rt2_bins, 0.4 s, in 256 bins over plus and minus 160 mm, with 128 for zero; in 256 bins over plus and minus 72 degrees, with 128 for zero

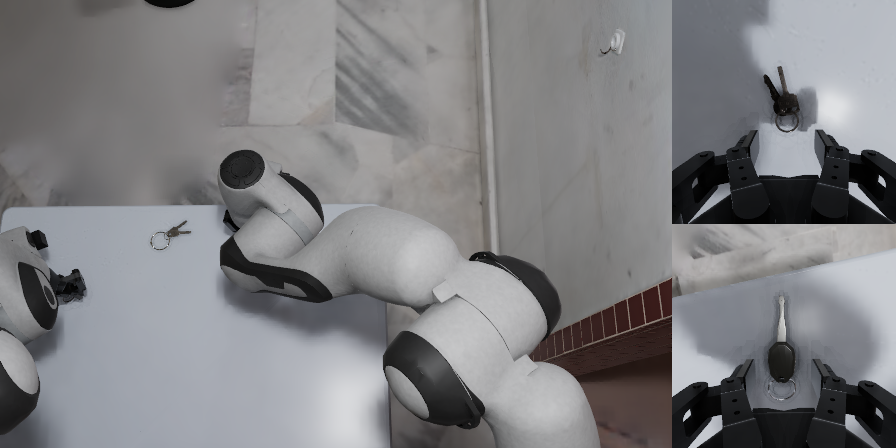R 492 148 43, -1 1 -100, -17 -99 0, 50. L 356 526 45, 0 0 -100, 42 -91 0, 50. Camera 126 -5 1239, 31 1 -95, 3 -100 0

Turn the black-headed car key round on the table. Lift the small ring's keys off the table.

0 128 129 115 128 128 128 105 128 128 115 128 128 128 105
